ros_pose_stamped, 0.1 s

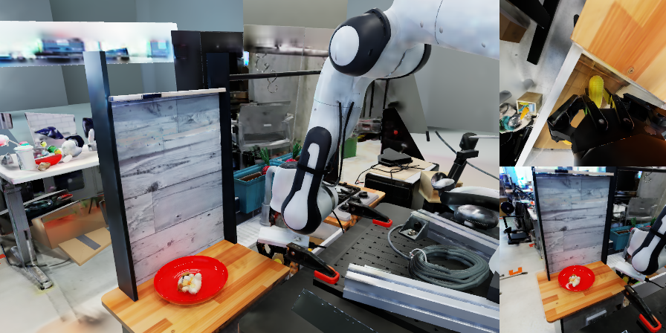R 565 -98 36, 13 0 -99, 83 55 10, 40. Camera 34 590 635, 65 -70 -30, -73 -68 0
pose: {position: {x: 0.5653, y: -0.0980, z: 0.0364}, orientation: {x: 0.475, y: 0.878, z: 0.029, w: 0.057}}
gripper: {position: 0.0396}

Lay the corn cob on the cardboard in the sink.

pose: {position: {x: 0.5697, y: -0.0960, z: 0.0353}, orientation: {x: 0.482, y: 0.873, z: 0.039, w: 0.064}}
gripper: {position: 0.0475}
